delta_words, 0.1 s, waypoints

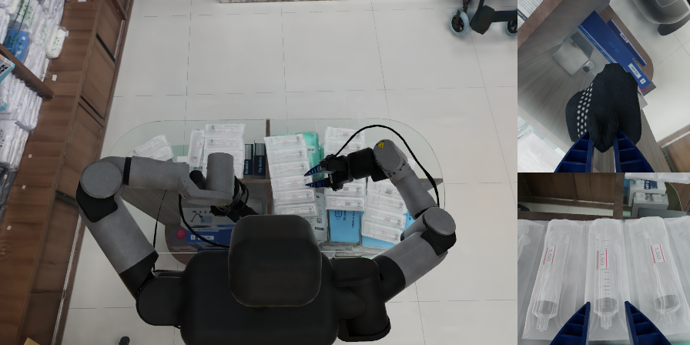R 161 1161 355, -80 59 -8, -10 -1 99, 29. L -99 1086 248, 2 100 -1, -63 1 -77, 15. Camera 1178, -1 95 31, 100 1 0

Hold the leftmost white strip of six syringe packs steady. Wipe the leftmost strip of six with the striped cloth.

R down 1 tipaway 0 close 9 L right 43 up 2 near 7 ccw 13 tipright 3 close 15
